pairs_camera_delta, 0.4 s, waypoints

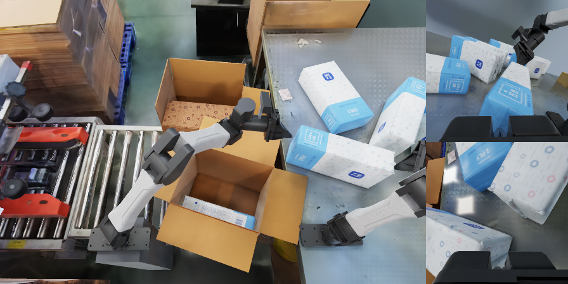R 605 85 822, -34 -9 94, 91 22 35, 0. L 265 -21 885, 100 9 1, -5 67 -74, 0. Camera 1212, 0 -48 -88

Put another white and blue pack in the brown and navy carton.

R: position x=-12 y=-3 z=+3 rotation rx=-0.3 ry=-0.6 rz=+0.4 | L: position x=+14 y=+4 z=-2 rotation rx=+3.4 ry=+0.7 rz=+0.3
